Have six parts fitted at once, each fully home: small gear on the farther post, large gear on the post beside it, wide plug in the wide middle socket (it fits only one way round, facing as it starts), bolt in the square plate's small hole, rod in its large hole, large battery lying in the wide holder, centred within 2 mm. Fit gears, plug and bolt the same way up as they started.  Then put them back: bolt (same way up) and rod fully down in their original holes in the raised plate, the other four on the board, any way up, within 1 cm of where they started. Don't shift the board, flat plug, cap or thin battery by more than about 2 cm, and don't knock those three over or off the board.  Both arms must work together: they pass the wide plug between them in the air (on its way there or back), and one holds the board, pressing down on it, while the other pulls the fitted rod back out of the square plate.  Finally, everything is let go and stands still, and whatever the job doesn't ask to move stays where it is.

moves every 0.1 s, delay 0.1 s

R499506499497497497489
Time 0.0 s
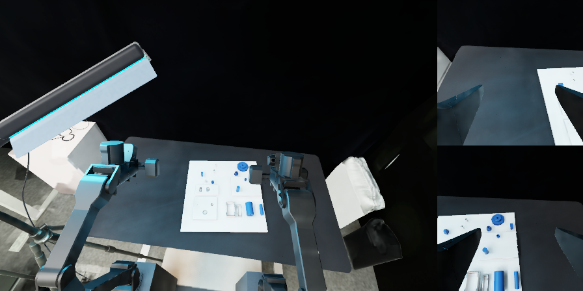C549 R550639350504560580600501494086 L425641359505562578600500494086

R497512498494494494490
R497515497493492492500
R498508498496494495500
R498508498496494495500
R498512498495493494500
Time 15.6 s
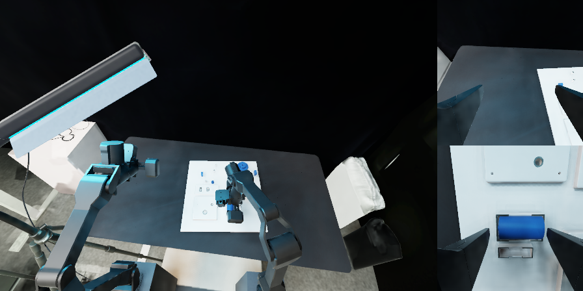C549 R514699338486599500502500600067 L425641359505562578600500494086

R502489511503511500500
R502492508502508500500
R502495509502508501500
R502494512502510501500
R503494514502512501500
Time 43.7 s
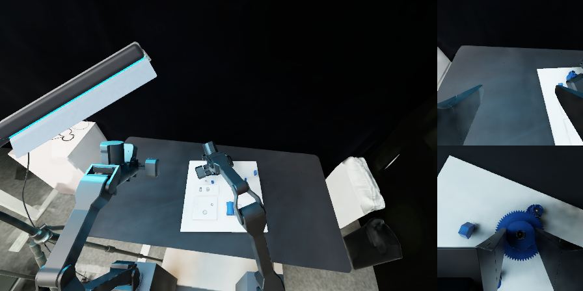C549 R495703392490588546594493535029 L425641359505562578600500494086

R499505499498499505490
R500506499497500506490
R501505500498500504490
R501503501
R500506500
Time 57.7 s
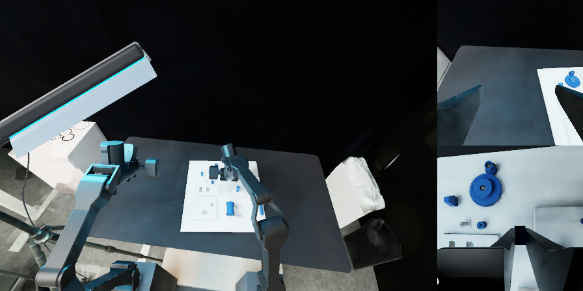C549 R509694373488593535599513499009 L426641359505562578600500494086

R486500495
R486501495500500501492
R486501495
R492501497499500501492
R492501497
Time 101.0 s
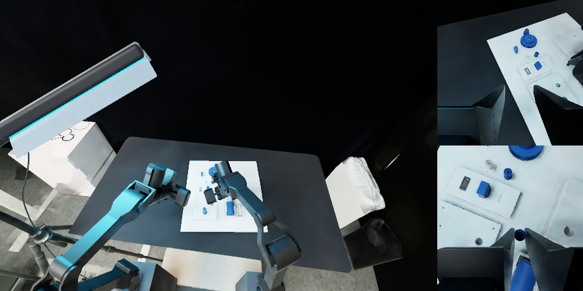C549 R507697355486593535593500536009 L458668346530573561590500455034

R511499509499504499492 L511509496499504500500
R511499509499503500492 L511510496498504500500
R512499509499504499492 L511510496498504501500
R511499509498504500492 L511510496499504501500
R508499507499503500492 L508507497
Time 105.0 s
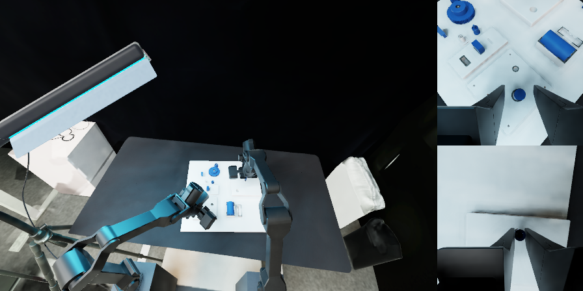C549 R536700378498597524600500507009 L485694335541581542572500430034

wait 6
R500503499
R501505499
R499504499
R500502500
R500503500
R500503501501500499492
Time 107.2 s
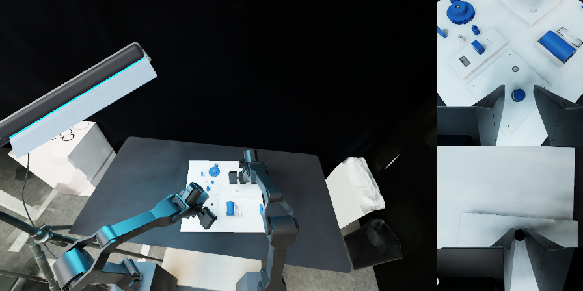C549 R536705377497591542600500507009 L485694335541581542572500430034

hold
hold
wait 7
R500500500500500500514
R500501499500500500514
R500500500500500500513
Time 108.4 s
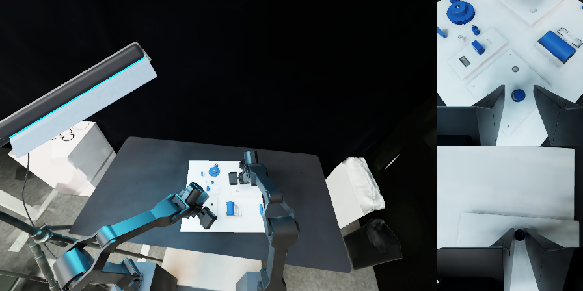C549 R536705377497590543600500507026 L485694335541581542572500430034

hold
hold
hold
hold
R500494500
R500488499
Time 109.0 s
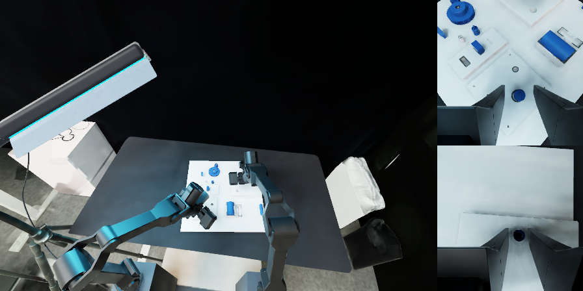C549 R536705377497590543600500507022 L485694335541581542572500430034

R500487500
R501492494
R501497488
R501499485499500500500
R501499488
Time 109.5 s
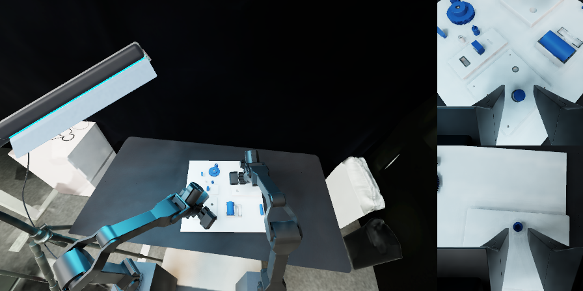C549 R536700373497590543600500507022 L485694335541581542572500430034

R501500488
R501501486498500500500
R501502485
R501502485
R501502485
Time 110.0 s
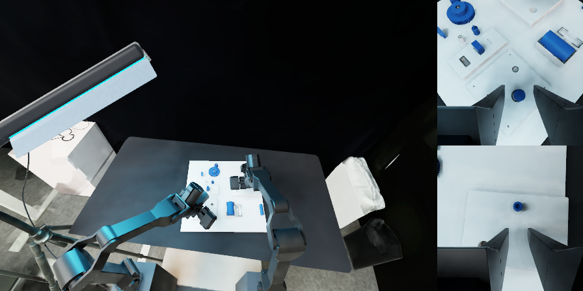C549 R537701367497591541600500507022 L485694335541581542572500430034

R501502485499500500500
R501501489
R501502489499500500500
R501503486
R501503485499499499500
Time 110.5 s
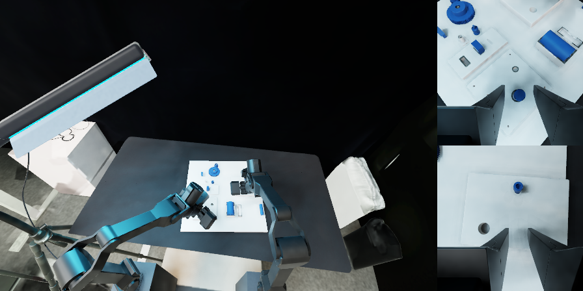C549 R537701360497591540600500507022 L485694335541581542572500430034

R501504485498499499500
R502503486
R501504485
R501503486499500500500
R501505488 L499503499
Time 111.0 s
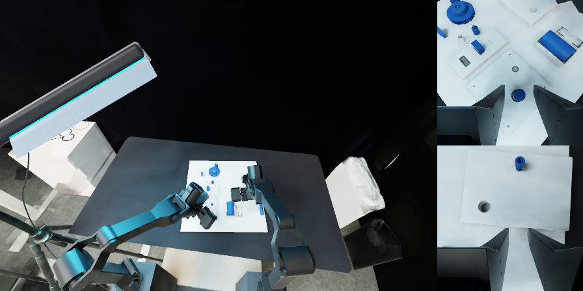C549 R537702353497592539600500508022 L485694335541581542572500430034

R502506489499500500500 L500505499
R501507490 L500505499501501500500
R500506490 L501504499
R501505491499500500500 L500504499
R501504493 L500503499
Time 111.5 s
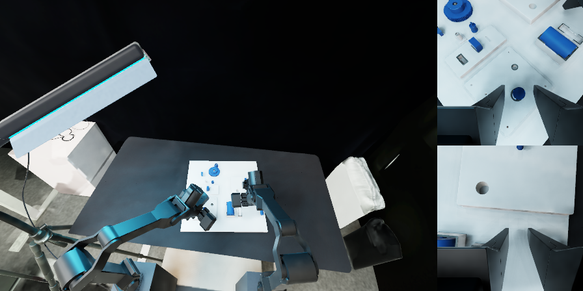C549 R538705348497593538600500508022 L485696335541581542571500430034

R501504496 L500504500
R500504498 L500506500
R500504500 L500507500
R500504500 L500506500
R500504500 L501505500
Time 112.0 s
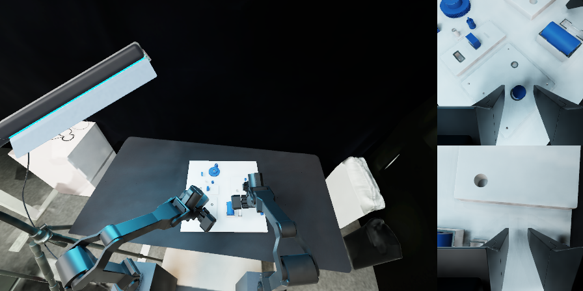C549 R538707347497593537600500508022 L485699335541581542571500430034

R500503500 L501505500
R500504499 L500505500
R500504499 L500504500
R500503500 L500504501
R500503499 L500504501
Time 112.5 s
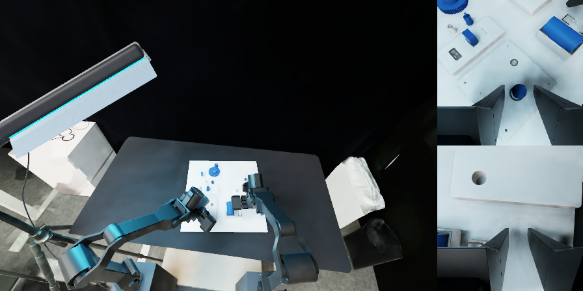C549 R538708347497593537600500508022 L485701335542581542571500430034

R500504500 L499502500
R500505500
R500506500
R500506499
R500507498
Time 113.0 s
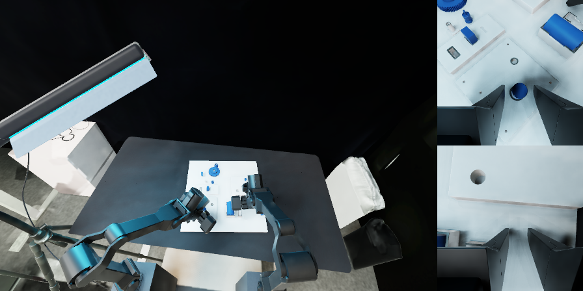C549 R538709347497592538600500508022 L485702334541581542571500430034

R501506499
R500506498
R500505499
R500504499
R500504499
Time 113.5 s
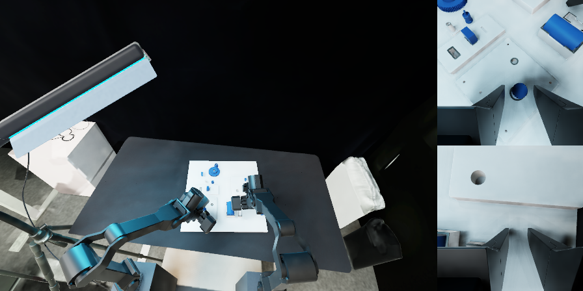C549 R538709347497592539600500508022 L485702334542581542571500430034

R500504498
R500504499
R500504499
R500505498
R500505499
R500505498
R500504498
R500504499
R500504499 L500500500500500499467
R500504499 L500500500500500499467
R500504499 L500501500500500500481
R500504499 L501500500500501500488
R500504499 L501500500500500500488
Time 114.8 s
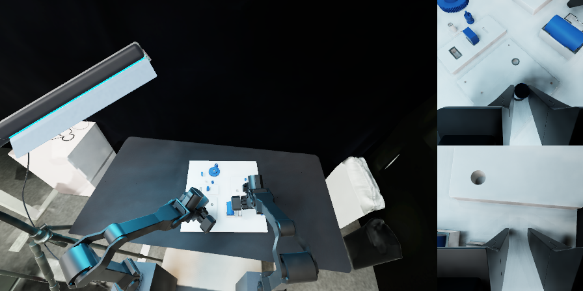C549 R538709347497592539600500508022 L485701335542580542571500430013

R500504499 L500500500500500500488
R500504499 L500497499
R500504499 L500494500
R500505499 L500491501
R500504499 L500491500
R500504499 L500490500
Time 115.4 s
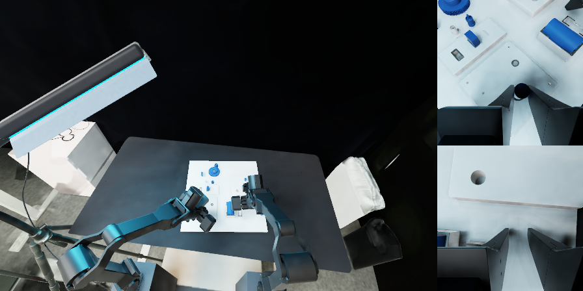C549 R538709347497592539600500508022 L485699335542581542571500430013

R500504499 L500491500
R500498499 L500490501
R500493499 L499491501
R504492497500502500500 L500492501
R509490496502503500500 L500495500
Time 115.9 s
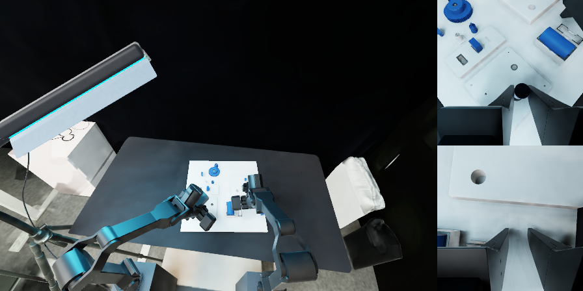C549 R538707347497593537600500508022 L485695335542581542571500430013

R511490496504503500500 L500495500
R511490496504503500500 L500495500
R507495496502503500500 L500497501
R507495497502503500500 L502497502
R509494495503503500500 L504498504499500500490
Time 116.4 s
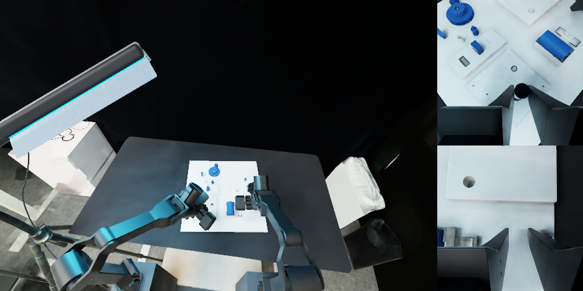C549 R542704345499591542600500503022 L485693335542580542571500430013

R512492495504504500500 L505499504
R512493495503504500500 L505499504
R512492495503504500500 L505499504500500501490
R512493495504504500500 L505499505
R511494495503504500500 L504499504499500501490
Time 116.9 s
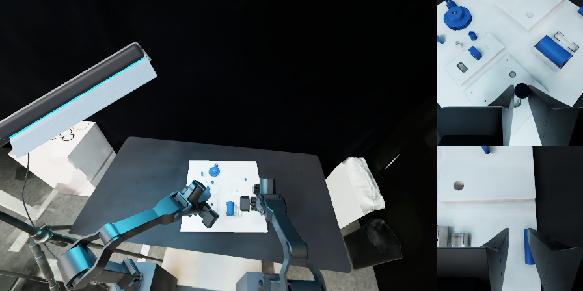C549 R548699342502588548600500496022 L488693336542581541570500429013

R511493495503504500500 L507498506
R512492496504505500500 L510498507499501501490
R512494495504505499500 L511498508
R512494495504505499500 L510499508499501502490
R513493494503505500500 L511499509
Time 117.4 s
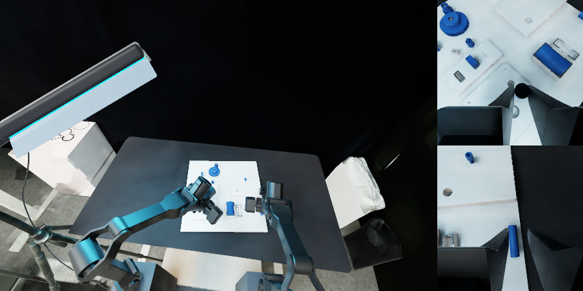C549 R554696340507584553599499488022 L492692340540583539570499429013

R513493495503504500500 L511499508499501501490
R510494496503503500500 L509499507
R509496495503503499500 L509500507499500501490
R510495496503504499500 L510500508499500502490
R512494495503505499500 L512499509499501502490
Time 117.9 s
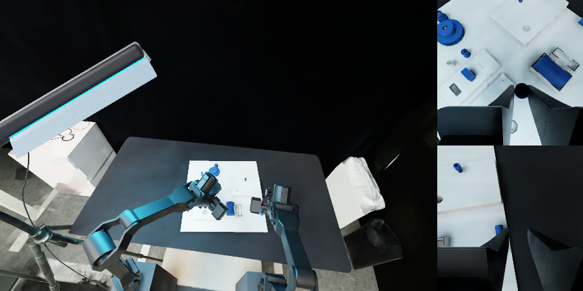C549 R560693338511581557598500481022 L498692344539584537569499428013

R512494495503505499500 L512499509
R512495494503504499500 L511499509499501501490
R511494495503504500500 L512499509
R510495495503504500500 L511500508498500501490
R510495496503504499500 L511500508
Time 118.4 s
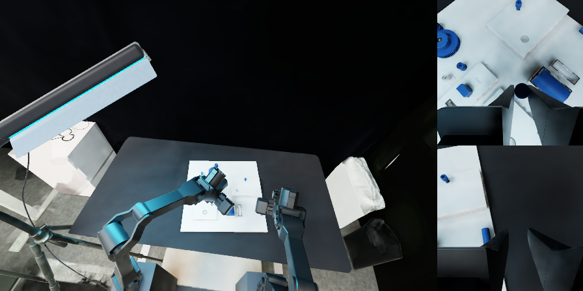C549 R566690335517578560596500473022 L504692348538586535568500427013

R511496495503505499500 L511500509499500502490
R512495495503505499500 L512500509499501502490
R512495495503505499500 L512500508
R512494495503504499500 L511500509499501501490
R511495495503504499500 L511501509
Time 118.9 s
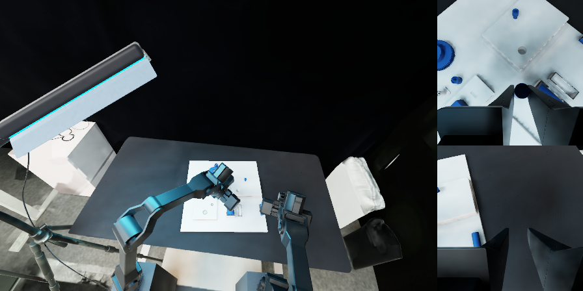C549 R571687333523574563594500466022 L509692352536587533568499427013

R510495496503504499500 L511501508499500501490
R510496496502504499500 L511501508499500502490
R511497495502505499500 L511502509498500502490
R512496495503505499500 L511502509
R511497495503504499500 L511502508499500501490
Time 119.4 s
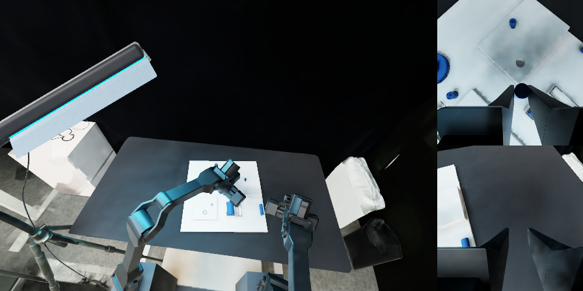C549 R576685330529571564591500459022 L515693356534589531567500426013

R509496496503504499500 L509501507
R508498497502504499500 L508502506499501501490
R507498497501503499500 L507501506
R507498497501503499500 L507501505
R506498497502502500500 L506501505499500501490
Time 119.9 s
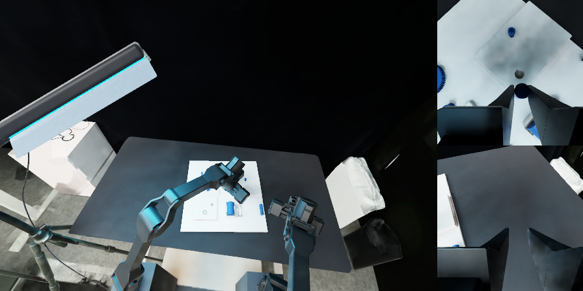C549 R580683329534568565588500453022 L519694359534589529567499426013

R504499498 L505502505
R502499500 L504502504
L504502503
L503502503
L503502503500500501490
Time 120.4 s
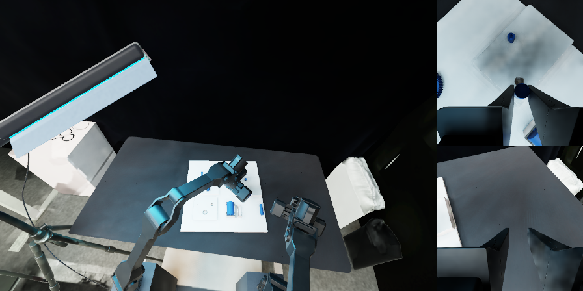C549 R581683328535567565588501452022 L522695361533590528567499426013

L503502503
L503501503
L503502503499500501490
L503501503
L502502503
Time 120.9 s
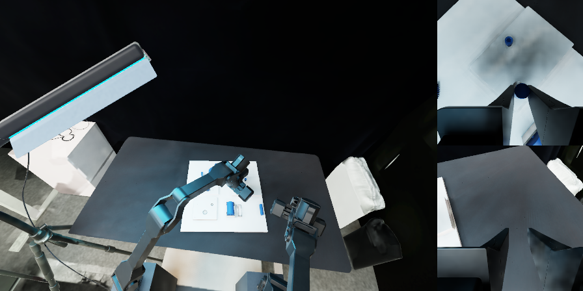C549 R582683328535567565588501452022 L524696361532591527567499425013

L503502503
L504501503
L503501503
L502501502
hold
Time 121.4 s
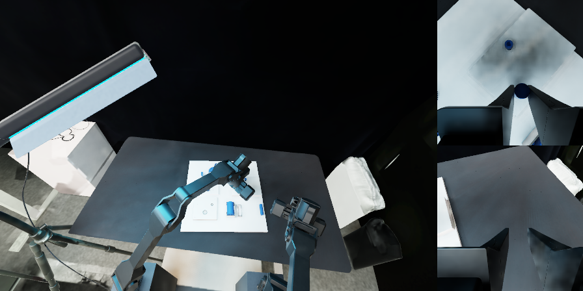C549 R582683328535567565588501452022 L525697363532591527567499425013

hold
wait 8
L500502500499500501490
L500503501
L500504500
L500505500
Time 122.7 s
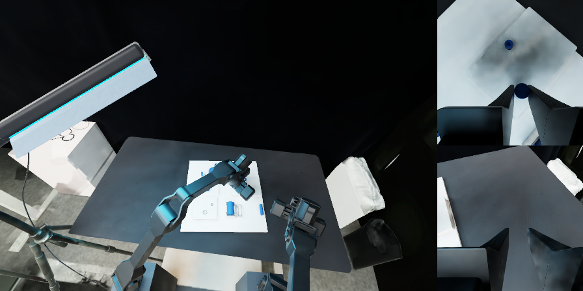C549 R582683328535567565588501452022 L525698363531591527567499425013

L501503500501500499490
L502502500
L499501500504500495490
L498500499508500492490
L499501498507500493490
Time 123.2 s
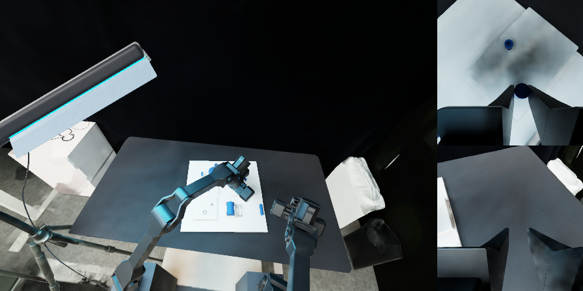C549 R582683328535567565588501452022 L525699363535589530566499425013

L499502499504500496490
L500504499502500497490
L499505499502500497490
L500505499503500497490
L499503500503500497490
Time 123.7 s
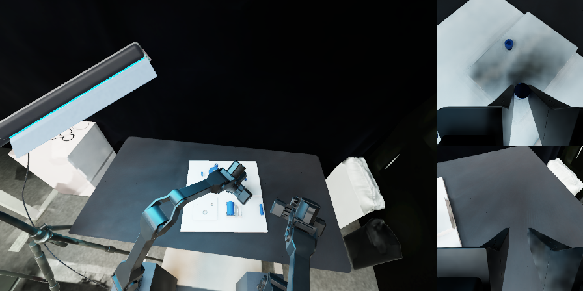C549 R582683328535567565588501452022 L525701362542583537566499425013

L499504500503500497490
L500503499
hold
hold
hold
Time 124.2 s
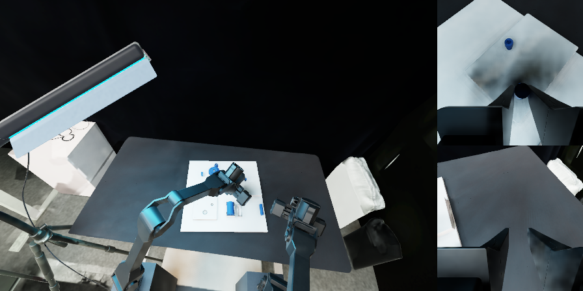C549 R582683328535567565588501452022 L524702362544581539566499425013

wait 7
L500500500500500500521
L500500500500500500521
L499500500500500500519
hold
hold
hold
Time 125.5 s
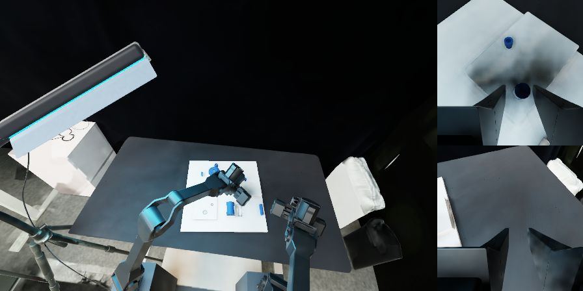C549 R582683328535567565588501452022 L524702362544581538566499425032

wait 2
L500493500
L500488501
L500484500
L500484500
L500491500
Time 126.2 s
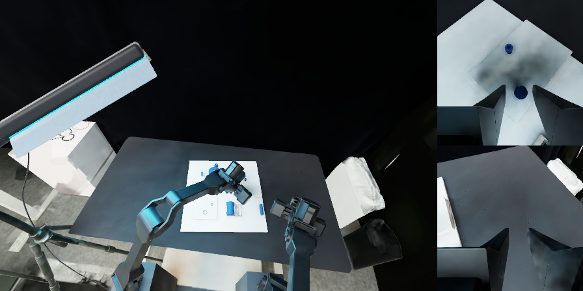C549 R582683328535567565588501452022 L524697362544581539566499425032

L494494500499496500500
L489494500498493501500
L486494501498491501500
L489495501498493501500
L489497500498493500500
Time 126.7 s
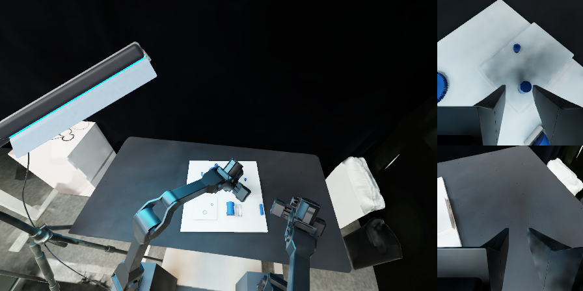C549 R582683328535567565588501452022 L520693363539582541573499432032

L487498500498492501500
L485498501498491501500
L485499501498492501500
L485499501498492500500
L485500500498491501500
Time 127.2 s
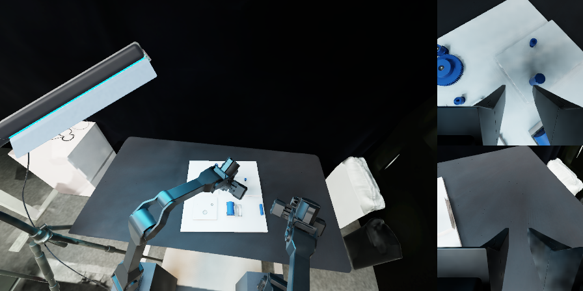C549 R582683328535567565588501452022 L513692363533584543582497443032

L484501500498490501500
L484501500499491501500
L485501501499492501500
L485502501499491501500
L484501501499491500500
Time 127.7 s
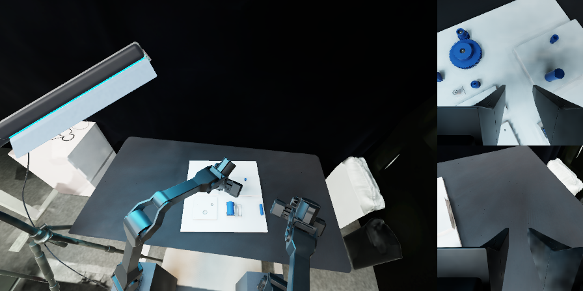C549 R582683328535567565588501452022 L506692363524585546590498456032

L485502500498491500500
L485503500498491501500
L484503500499491501500
L485504500499491501500
L485504501499491500500
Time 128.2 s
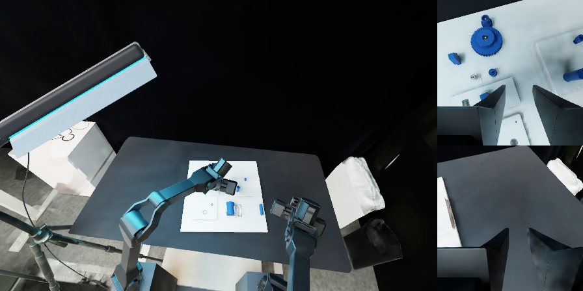C549 R582683328535567565588501452022 L499693364516587547595498470032

L485503501500491500500
L485505500500491501500
L486506501500491501500
L487505501500492500500
L491503501500494500500
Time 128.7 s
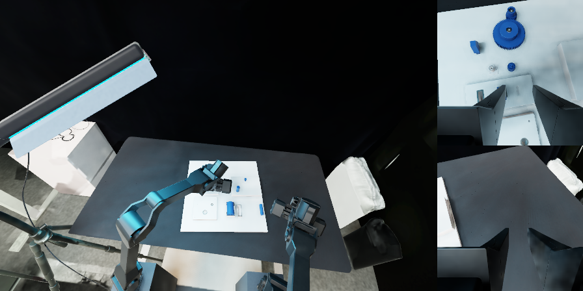C549 R582683328535567565588501452022 L492696364508587549599499485032

L494504500500495500500
L495507500500495500500
L494510500500495501500
L494509500500496501500
L495507500500496500500
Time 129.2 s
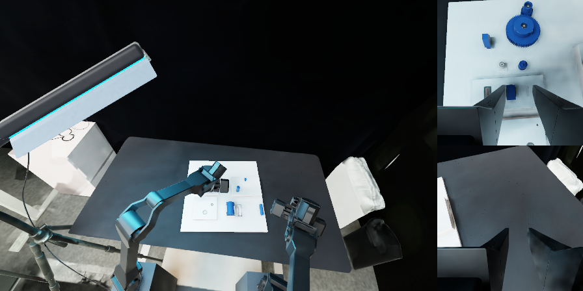C549 R582683328535567565588501452022 L489699364503587550600500493032

L496507500500496500500
L496506500500496500500
L496506500500497501500
L498503500
L499504500
